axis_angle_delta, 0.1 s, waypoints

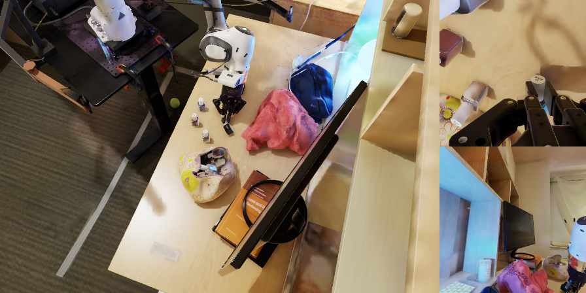R 627 -15 27, 19 -46 -87, 51 80 -32, 16. Camera 1074 -530 1138, -31 33 -89, 74 67 -1

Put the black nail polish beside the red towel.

position: 0.0 0.0 -0.2; rotation: -0.01 0.57 -0.82 0.3; gripper: 0.6
